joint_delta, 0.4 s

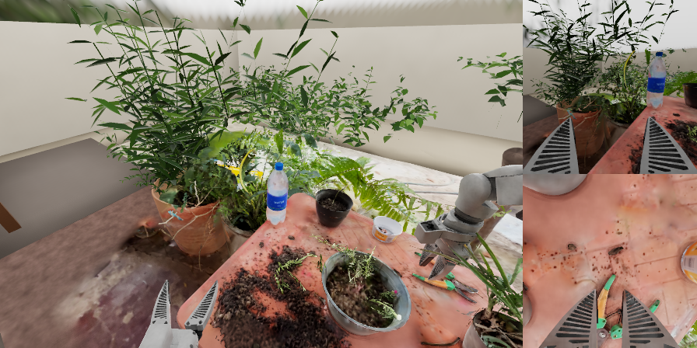R joints 60 -67 -151 -79 22 -4 51, 460 -520 50, 1 -2 -100, 100 -7 1, 41. L joints 112 1 3 -121 3 -23 3, 357 209 137, 99 0 -14, 0 -100 0, 119. Base. Camera 48 24 685, 84 0 -54, 0 -100 0

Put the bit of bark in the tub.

R483553519470398619493501 B500500500
